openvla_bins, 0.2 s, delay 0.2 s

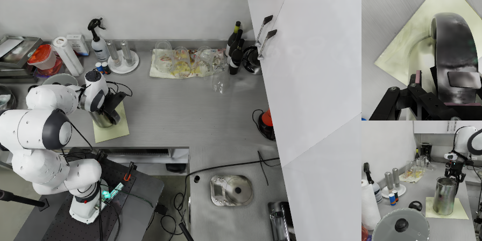R -423 -67 1324, -11 38 92, -53 76 -38, 68. Camera 1328, 0 -45 -89

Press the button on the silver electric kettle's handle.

135 123 109 138 112 135 194
